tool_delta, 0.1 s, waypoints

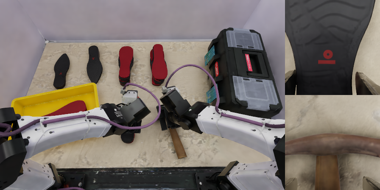R 126 668 238, -10 90 43, 97 -2 25, 65. L -59 655 217, 3 88 47, 100 0 -6, 56. Camera 694, 0 87 49, 100 0 0

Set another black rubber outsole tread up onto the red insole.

R505498508502503502499 L498501503500499499461
